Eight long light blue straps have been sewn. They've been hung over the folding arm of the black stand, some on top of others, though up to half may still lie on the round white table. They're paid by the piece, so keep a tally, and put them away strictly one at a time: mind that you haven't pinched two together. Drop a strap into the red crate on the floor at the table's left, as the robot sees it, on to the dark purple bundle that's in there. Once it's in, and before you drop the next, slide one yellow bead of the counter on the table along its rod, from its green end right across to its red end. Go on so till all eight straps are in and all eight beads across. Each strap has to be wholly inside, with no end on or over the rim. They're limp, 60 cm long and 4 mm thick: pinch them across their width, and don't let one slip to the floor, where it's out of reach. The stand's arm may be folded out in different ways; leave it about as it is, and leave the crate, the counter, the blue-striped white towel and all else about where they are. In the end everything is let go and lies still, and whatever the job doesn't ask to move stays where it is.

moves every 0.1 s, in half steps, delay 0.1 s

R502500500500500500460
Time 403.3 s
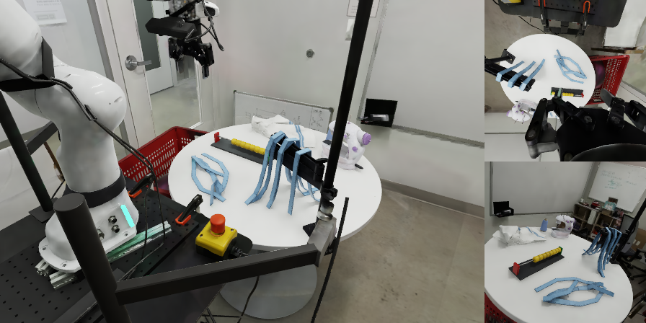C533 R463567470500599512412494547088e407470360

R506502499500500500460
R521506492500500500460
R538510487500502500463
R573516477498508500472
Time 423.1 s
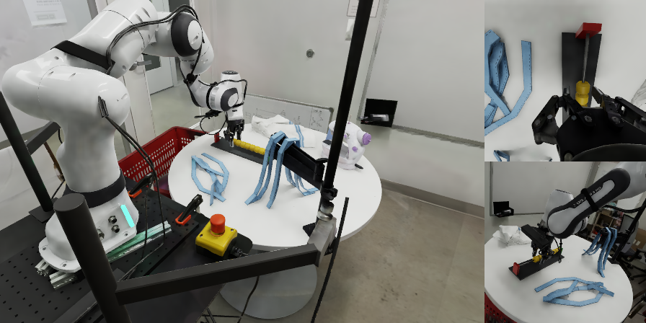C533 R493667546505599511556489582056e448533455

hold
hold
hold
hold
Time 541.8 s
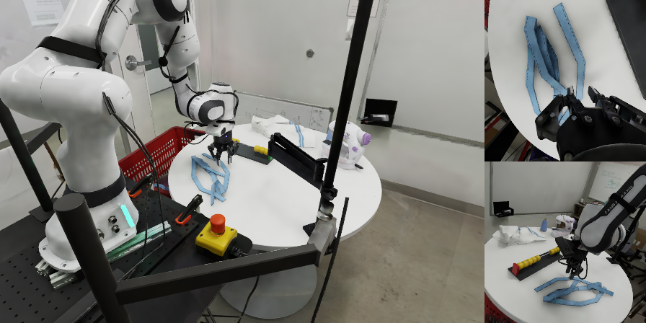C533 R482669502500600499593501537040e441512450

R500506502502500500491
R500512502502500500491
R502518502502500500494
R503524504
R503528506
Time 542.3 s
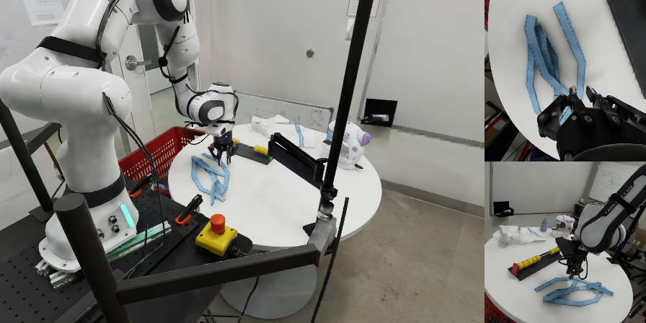C533 R482669502499600499593501537031e441512450

R503530508
R504534509
R504536511
R505534515
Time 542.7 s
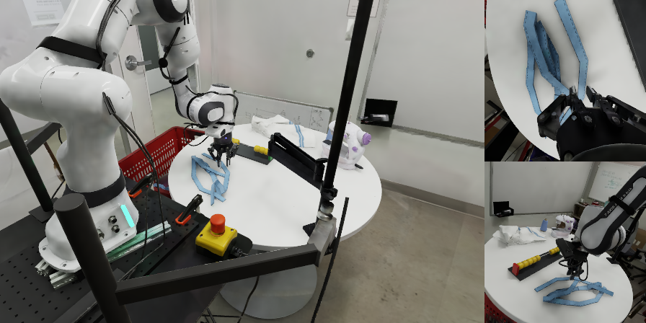C533 R482670501499600498593502537031e441513451

R507532517
R507530519506500499500
R508530521506500499500
R508530521506500499500
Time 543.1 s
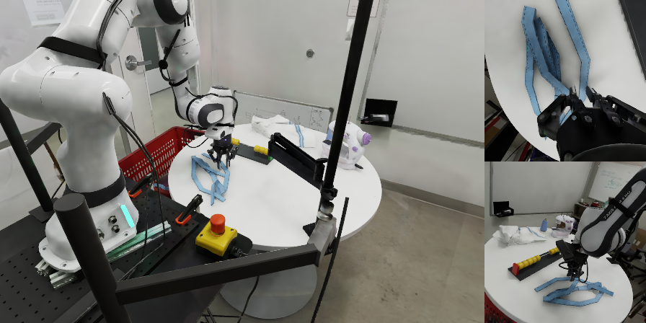C533 R481672500499600498593501537031e441514451

R508532521
R507532519
R507532519
R507532519
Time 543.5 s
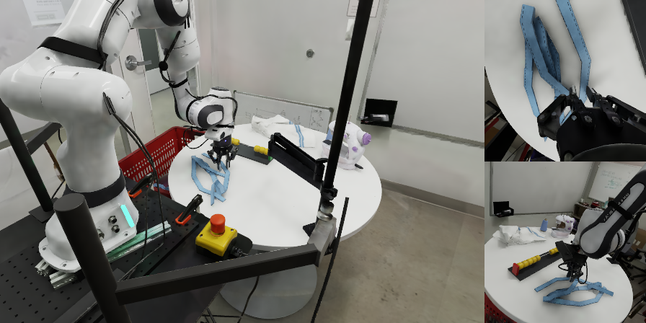C533 R481673500500600498593501537031e441515452

R510528521
R510526521
R509524519
R509524519
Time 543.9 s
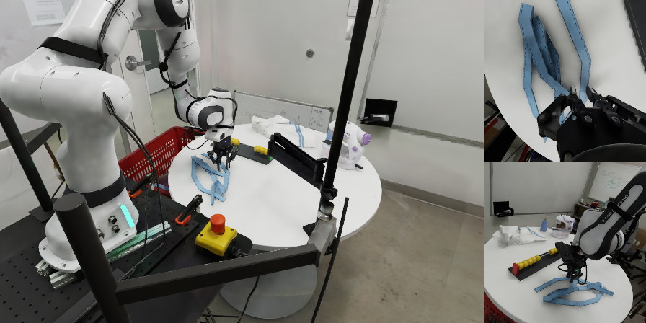C533 R481674500500600498593501537031e441516452

R507524519
R507524515
R500500500500500500500
R500500500
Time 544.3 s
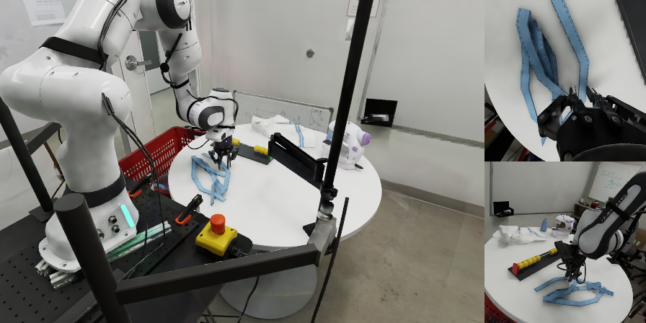C533 R482674502500600500593500537031e442516452

hold
R498496500
R498494500
R498494500
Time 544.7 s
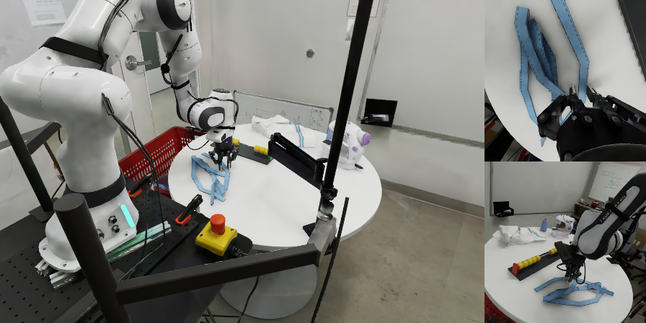C533 R482675502500600500593500537031e442517452

R498494500
R498494500500500500469
R498494500500500500469
R498494498500500500473
R497496496500500500481
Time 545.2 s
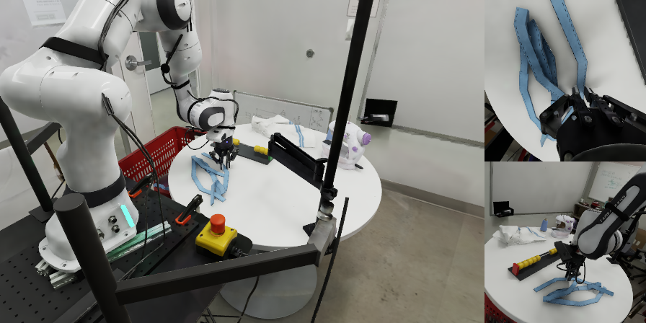C533 R482675502500600500593500537019e442517452

R497496496500500500481
R497496496500500500481
R497496496
R497496496
R497496496
R497496496
R497496496
R499496496
R499496496
R499496496
R500496498
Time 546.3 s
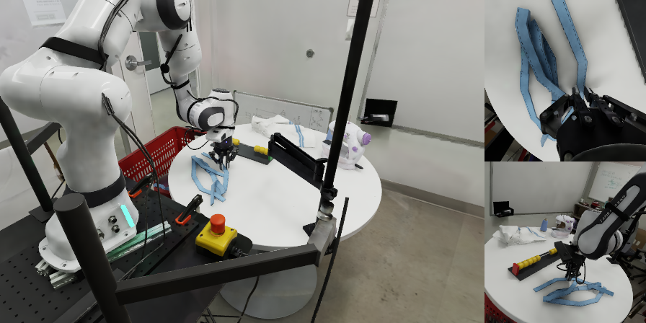C533 R482675502500600500593500537019e442517452

R500496500
hold
hold
hold
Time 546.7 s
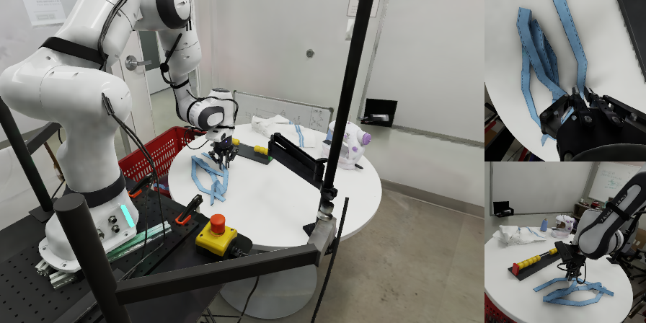C533 R482674502500600500593500537019e442516452

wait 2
R502492500
R502486500
R502464500
R500446498
R498418488
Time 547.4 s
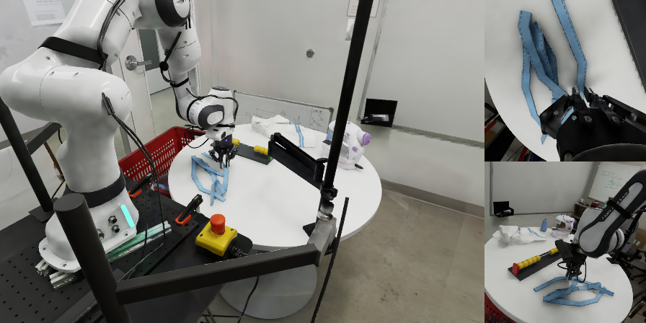C533 R482672502500600500593499537019e441514451

R493396481
R489368463
R485348450497500505490
R481336438495496505490
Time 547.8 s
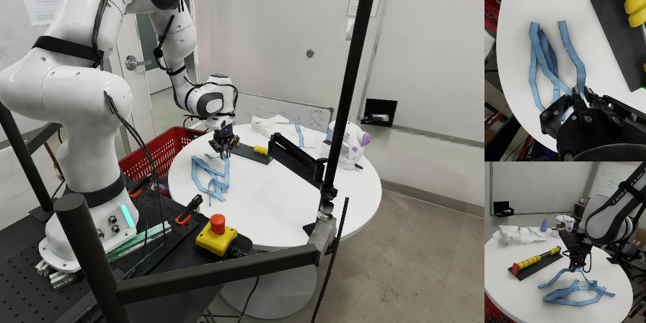C533 R483658501502600502593498536019e438504446

R480330431495490505490
R478328433495486505490
R479328437497484505490
R478326447496482503490
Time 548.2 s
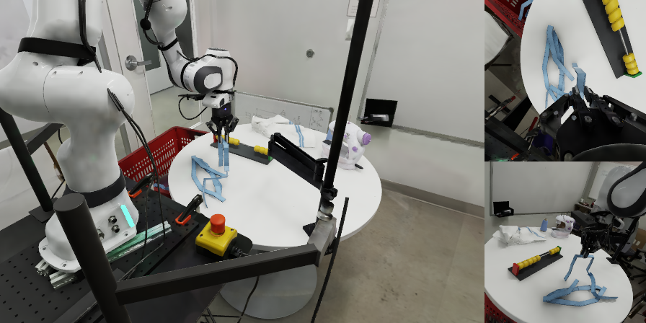C533 R483634495501600501591499541019e432487431

R480326455498482502490
R482324467498482500490
R485324472498482500490
R491324481498482500490
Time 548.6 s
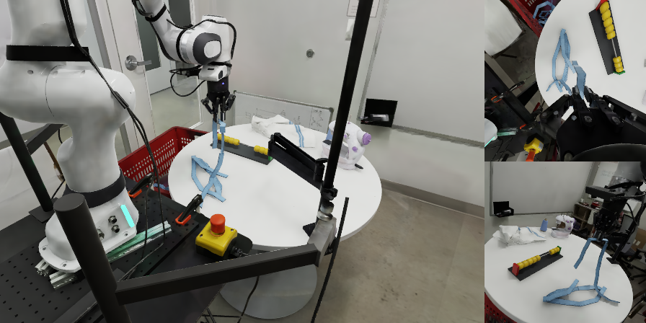C533 R480610490500600501586500552019e429474411

R496324487498482498490
R501324492497482496490
R506322497497482494490
R510320500497482494490
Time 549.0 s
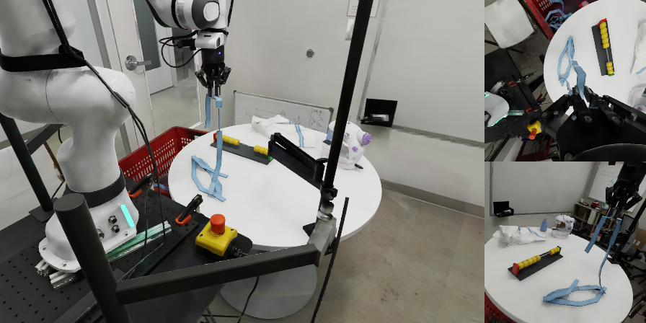C533 R476585488498600502579501561019e428469392

R513320504497482494490
R517344503497482492490
R519366503495482493490
R521406502494486491490
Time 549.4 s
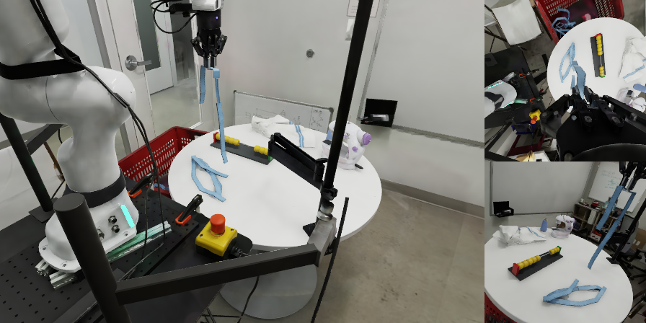C533 R474561489496600503573500569019e427468381

R523432504492488491490
R525460504492492491490
R527474501492496491490
R527482501492500491490
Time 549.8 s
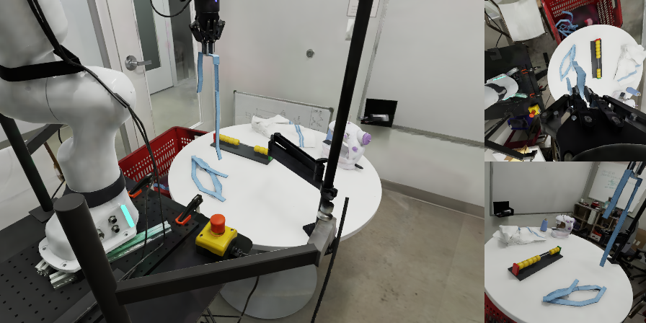C533 R474553489496600503568500574019e427468378

R527484501492502491490
R527482501492502491490
R527482503494502491490
R523486506495502493490
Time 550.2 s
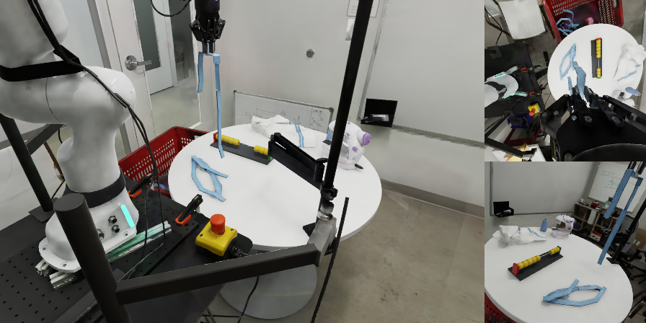C533 R475552488497600502567500574019e427468378

R517492505495504495490
R511498504
R507502503
hold
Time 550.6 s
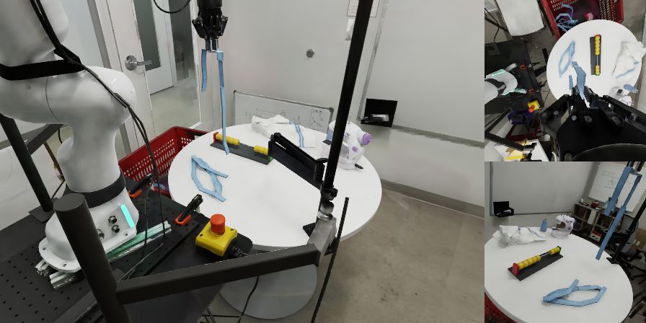C533 R477550489500600500567500574019e427468380

hold
hold
R499498496
R499498496
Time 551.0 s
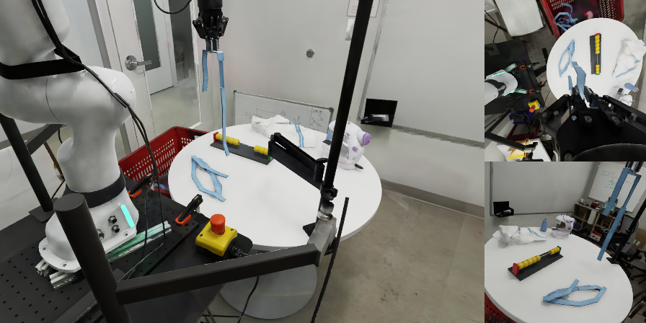C533 R477551489500600500568500573019e427468381

R497498496
R497498496
R496498499
R497498496
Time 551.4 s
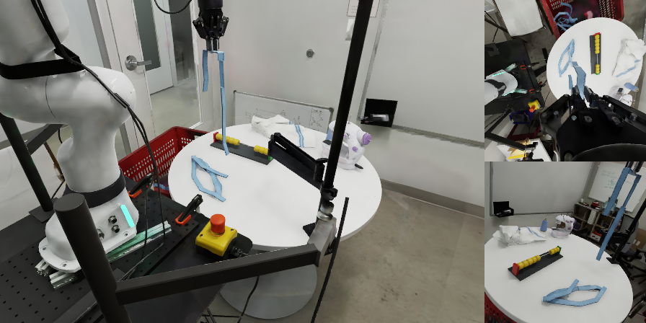C533 R478551489500600500568500573019e427468381

R497500496
R497500496
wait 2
R498504498
R498504498
R498504498
hold
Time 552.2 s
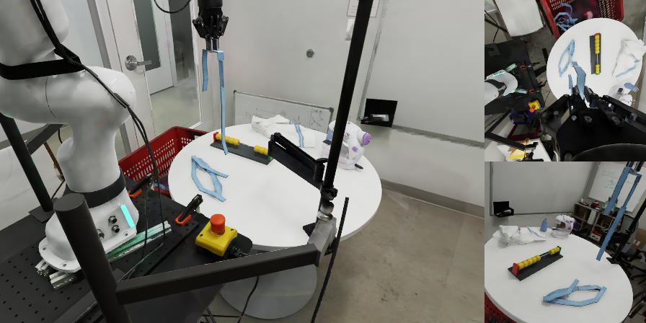C533 R477550489500600500568500573019e427468381

hold
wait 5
R492500514
R483502521
R465504543502498500490
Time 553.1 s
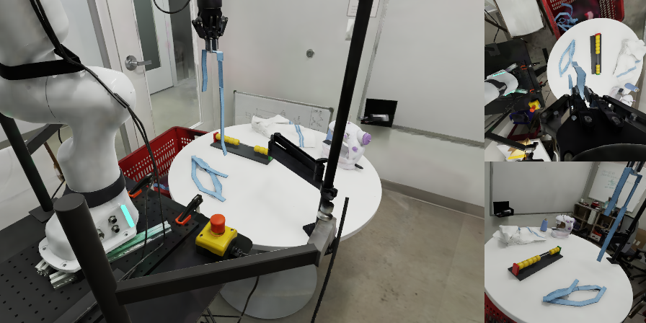C533 R477550489500600500568500573019e427468381

R450506562
R431510590502498502490
R416512608500498502490
R405512631500496502490
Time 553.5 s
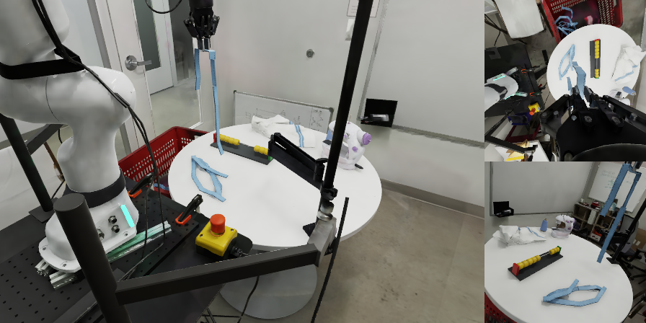C533 R469551495501600501567499574019e426468383

R398512644
R395512653498496502490
R393514655
R394514657498496502490
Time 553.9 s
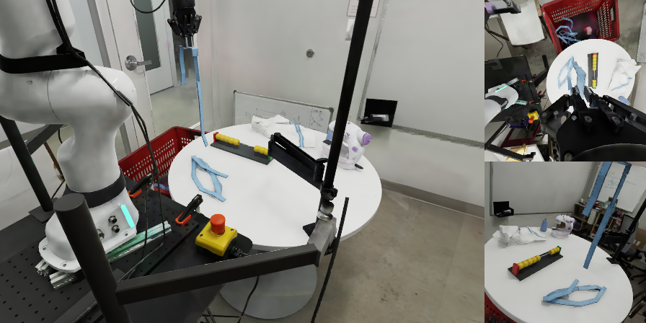C533 R454552509501600501565499576019e424468393

R392516655498496500490
R391514653496496501490
R389514652494496503490
R387516650494494503490
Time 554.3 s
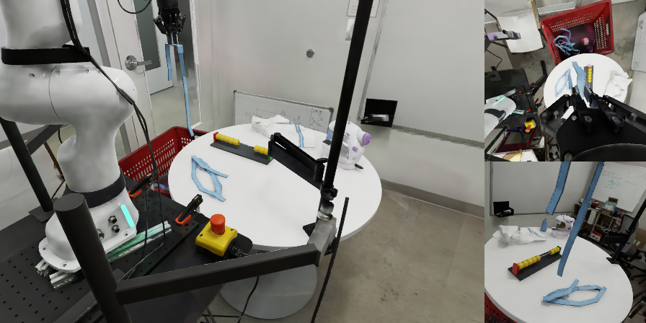C533 R435553532501600503562497578019e420473411

R387520650494494503490
R387534650500494502490
R387548650504494501490
R393578639511496502490
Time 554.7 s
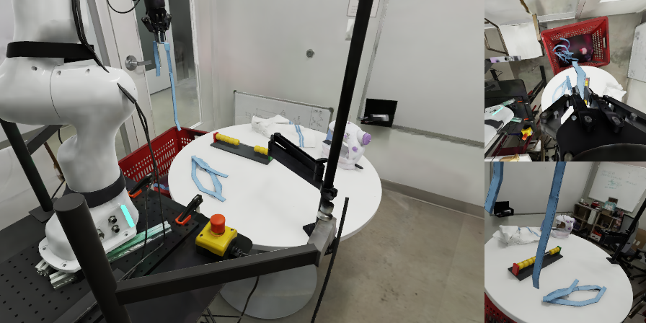C533 R421554548500600503560497580019e416481426

R399600630515496503490
R416628612515496503490
R432648595511494502490
R450662572504494501490
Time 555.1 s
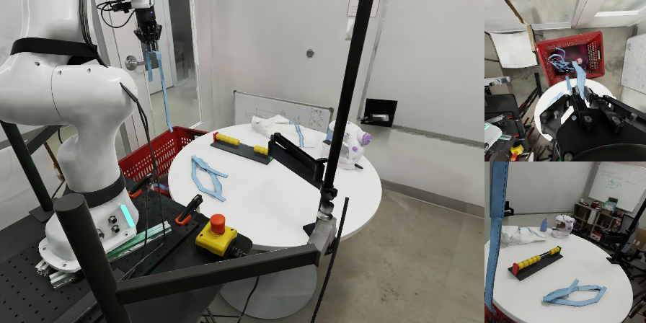C533 R405569567500599511557491582019e411493440

R461672558498496502490
R472676546
R476678539500496502490
R480678534
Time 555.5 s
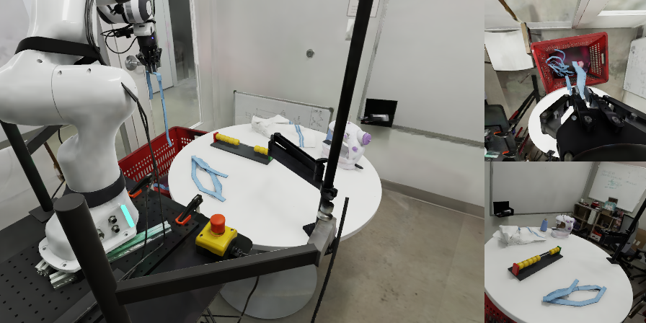C533 R400594572500599510556492583019e409504448

R479678530
R480664526503496504490
R480650526505496503490
R482620526507496503490
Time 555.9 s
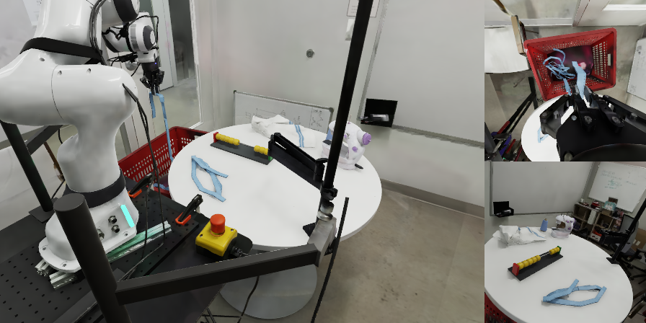C533 R399619574500599510555491583019e407515454

R484598525509496503490
R485570521507496503490
R487550519
R488532514
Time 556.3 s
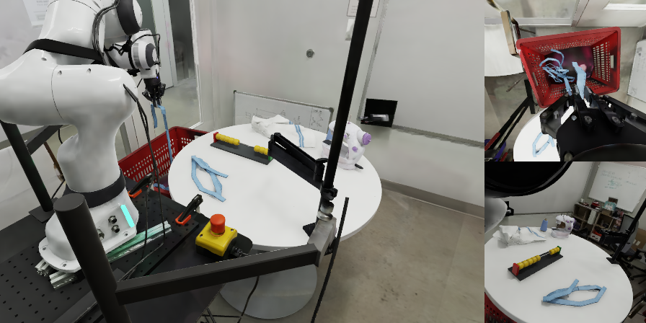C533 R398632576500599513555489583019e407522457

R490522514
R490516512
R490516510
R492518510
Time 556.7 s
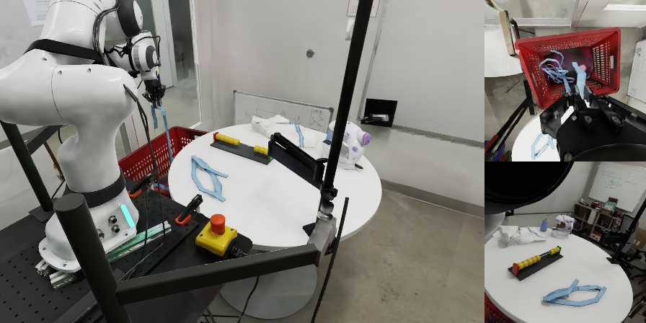C533 R398633577500599514555488583019e406524458

R491520508
R493518507
R495512505
R497506505
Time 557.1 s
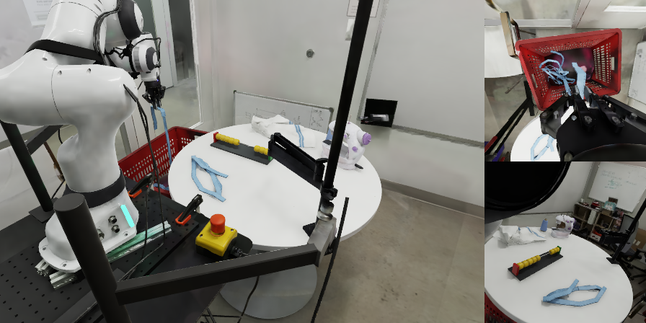C533 R397635577498599514555489583019e406525458

hold
hold
R502496500
R504498497
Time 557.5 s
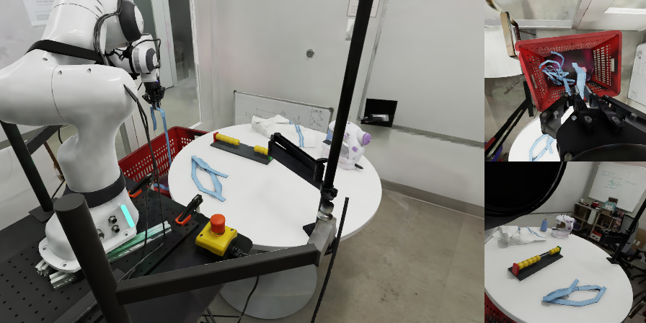C533 R396636578498599514554489584019e406526459

R504498497
R503500495
R501500496
R501500496
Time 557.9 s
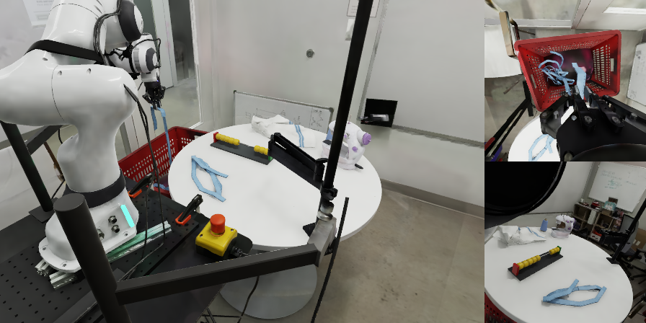C533 R396636578498599515554488584019e406526459

R499500496
R499500496498500500537
R499500496498500500537
R501500496498500500536
R501500496498500500527
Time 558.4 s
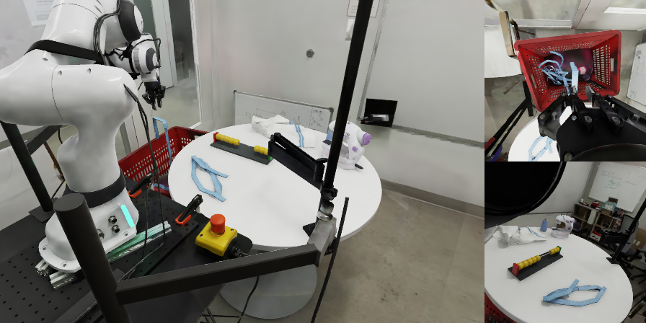C533 R396636578498599515554488584033e406526459

R501500496498500500518
R501500496498500500509
R501500496
R501500496
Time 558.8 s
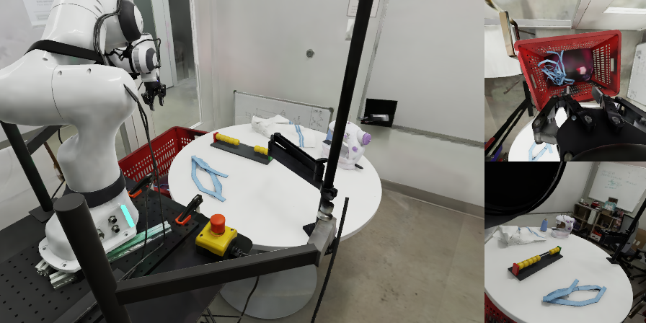C533 R396636578498599515554489584056e406526459

hold
hold
hold
hold
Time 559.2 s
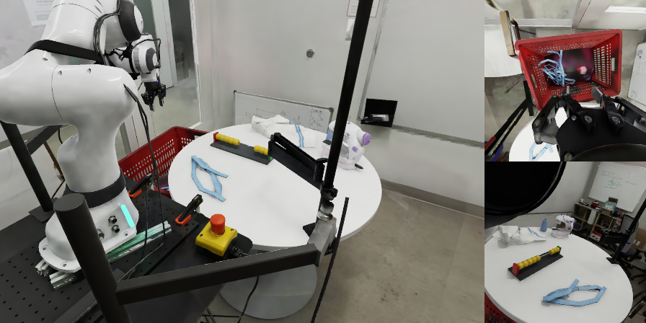C533 R396636578498599514554489584056e406526459

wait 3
R513498496
R528500489
R563502475498500498500
R593504461496500499500
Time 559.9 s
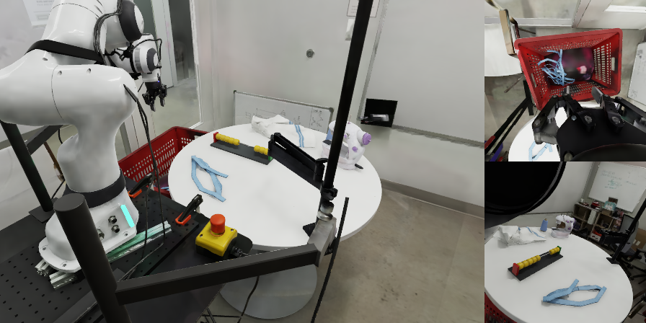C533 R399636577499599513554489584056e407526459

R628504445496502499500
R653504434496502501500
R664504426496500501500
R667504422
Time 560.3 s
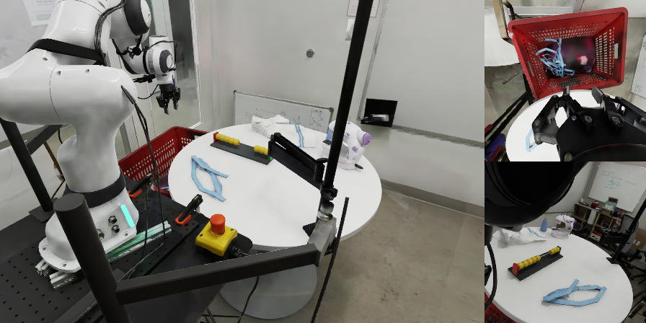C533 R419638571500600509554492584056e414521458

R663502422498500500500
R659502423498500500500
R655502424498498498500
R654504428498498498500
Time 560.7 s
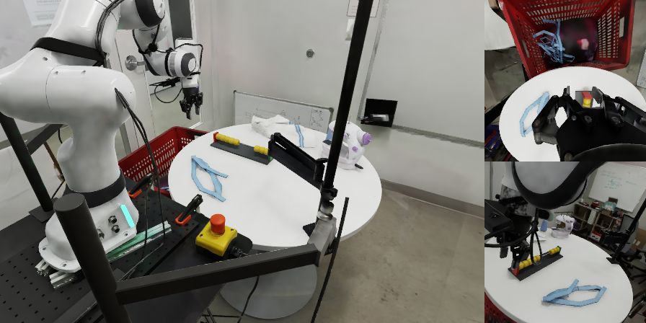C533 R443639561500600506555495584056e424516456

R656506430
R657506434498500498500
R659506435
R659506435
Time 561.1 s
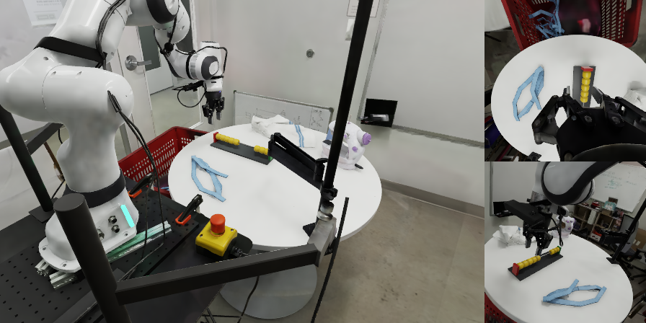C533 R473641548500600502555498584056e436514452

R657510437500498500500
R657512437
R652538442
R646564452
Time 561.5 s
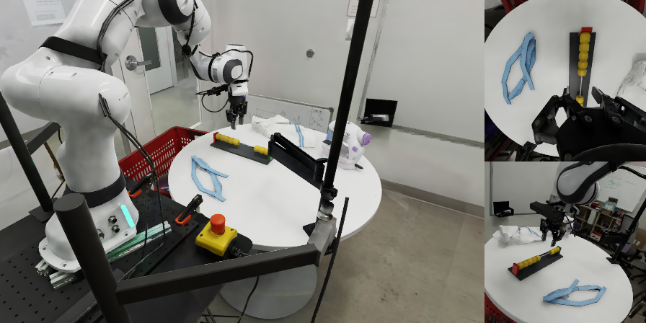C533 R499642536501600502555498584056e446515449

R613598472
R582620492
R545620512
R523610528
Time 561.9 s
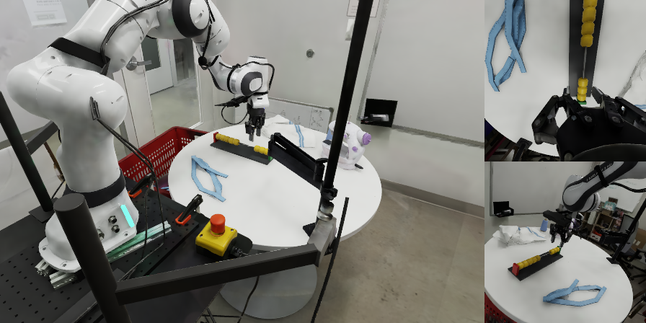C533 R515650527499600500555500584056e455521448

R513584536506498497500
R511562537508498497500
R512540534508500497500
R509532527506500497500
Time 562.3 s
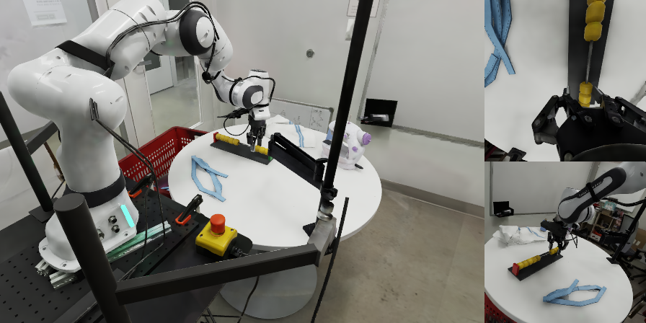C533 R517664528499600499554501584056e457532450

R508524523506500497500
R508518523506500497500
R508514521506500497500
R508512521506500497500
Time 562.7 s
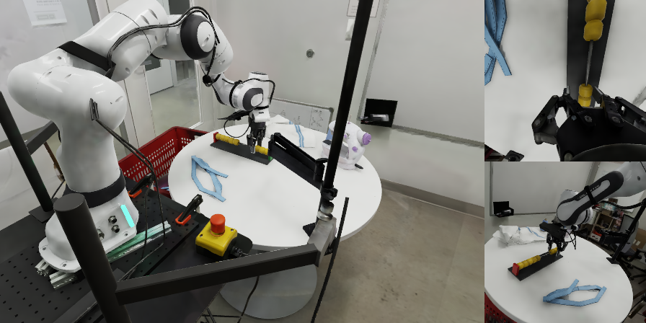C533 R517666528500600499554501584056e457534451

R507512519506500497500
R507512517
R507512515
R506510511
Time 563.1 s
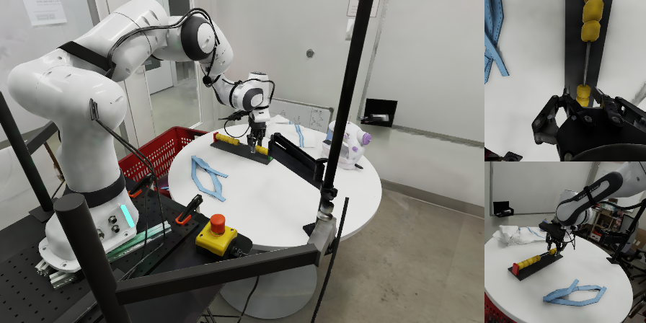C533 R518666530500600501554499584056e458535451

R505506505
R503500504
hold
hold
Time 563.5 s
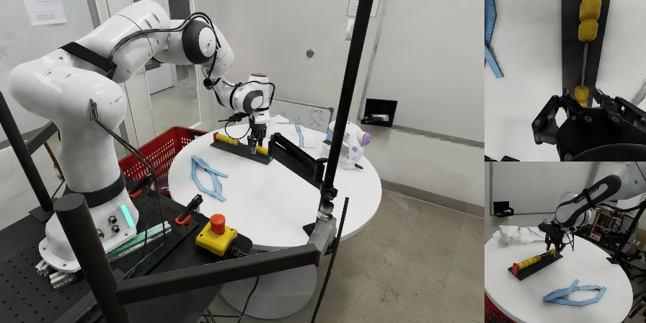C533 R518668531501600502554498584056e458537451

hold
R499498496
R499498496
R499498496
R499498496
R499498496
R499498496
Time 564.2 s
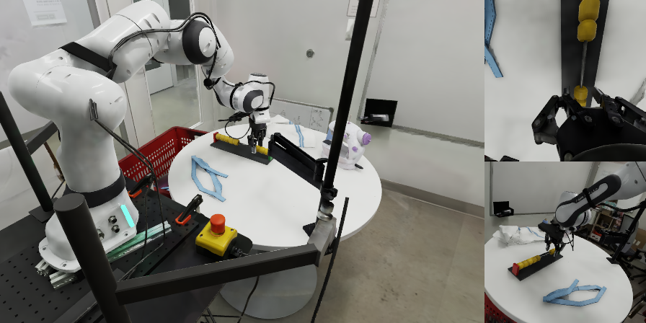C533 R519667531501600502553497584056e458537451

R497498496
R497498496
R497498496
R497498496
R497498496
R497498496
R497500496498500500460
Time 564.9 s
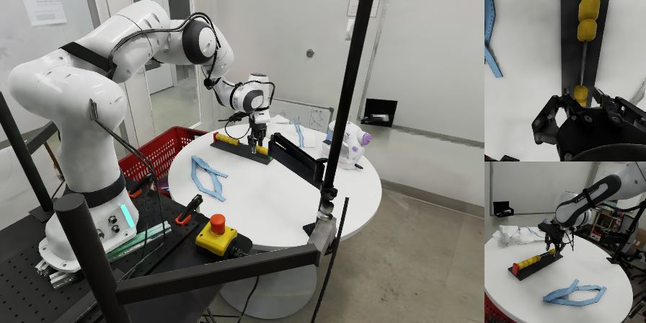C533 R519667531501600502554498584056e458537451

R497500494498500500460
R497500494500500502460
R497500496500500502460
R500498498500500502467
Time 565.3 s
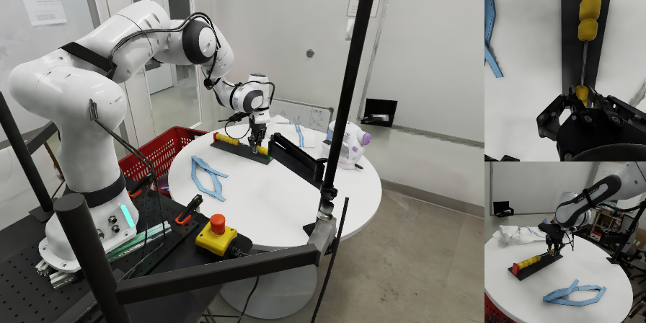C533 R519668531501600502554498584033e458537451

R498498498500500502470
R489498504500502502470
R477498510500504502470
R458498524
